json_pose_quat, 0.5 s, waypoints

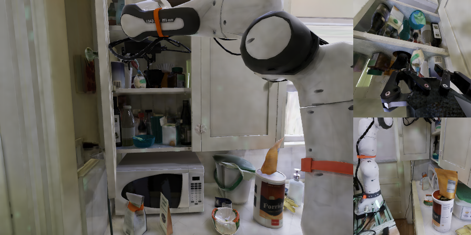R 710 141 745, 71 -23 -66, 26 96 -6, 83. Camera -80 413 598, 85 -51 -10, -52 -86 -1
{"arm": {"position": [0.710, 0.141, 0.745], "rotation": [0.403, 0.107, 0.905, -0.081], "gripper": 0.083}}

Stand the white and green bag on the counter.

{"arm": {"position": [0.777, 0.117, 0.693], "rotation": [0.405, 0.119, 0.902, -0.089]}}
